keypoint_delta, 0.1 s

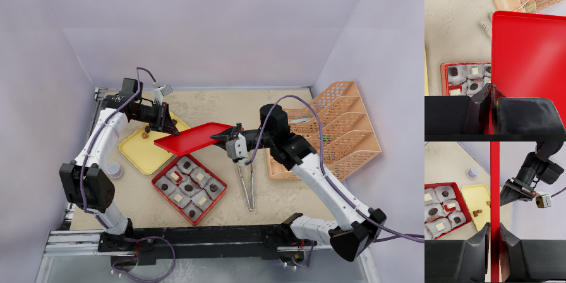R 18 633 378, -97 24 0, -18 -74 65, 11. L -117 728 472, 82 55 16, 55 -67 -50, 2. Camera 979, 2 86 51, 100 -2 0

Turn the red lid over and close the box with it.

R499497499496489504500505489 L500500501498503503502497499
